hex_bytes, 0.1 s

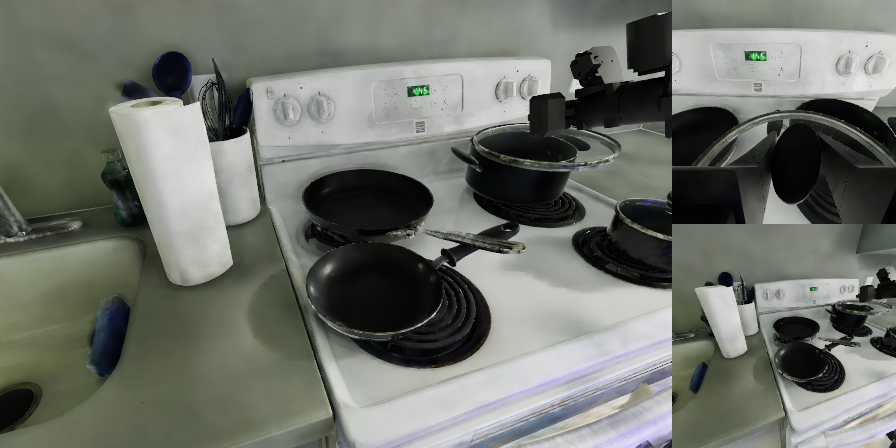R 358 172 624, -32 34 88, 94 0 35, 32. Camera 401, -1 53 85, 100 2 0

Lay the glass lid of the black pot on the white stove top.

76C7706F288480C7DCB5C
